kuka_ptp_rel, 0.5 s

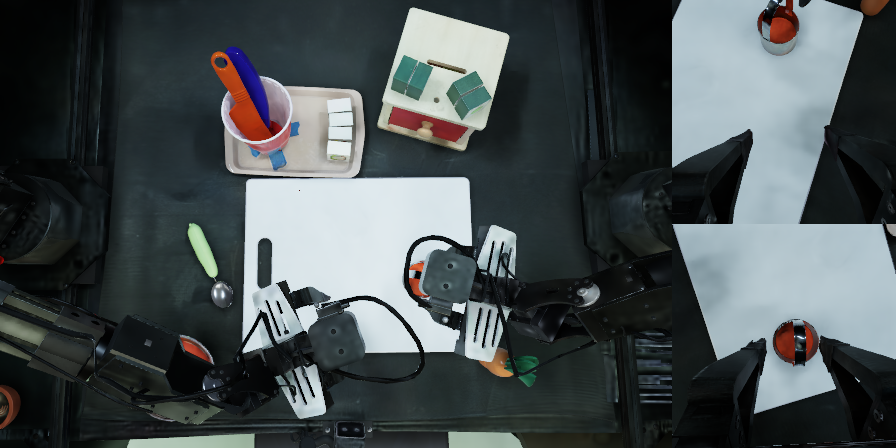R joints 26 -7 38 -32 38 64, -99 -115 112, 13 50 -86, 96 -26 -1, 43. L joints -30 12 15 43 44 -79, -150 21 110, 22 -57 -79, -93 -36 0, 60. Camera -99 17 713, 14 0 -99, -1 -100 0

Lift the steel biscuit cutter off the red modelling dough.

R: PTP_REL {A1 -0.02, A2 2.18, A3 0.42, A4 -2.13, A5 -2.31, A6 1.87}
R: GRIP(42.2)
L: GRIP(60.4)
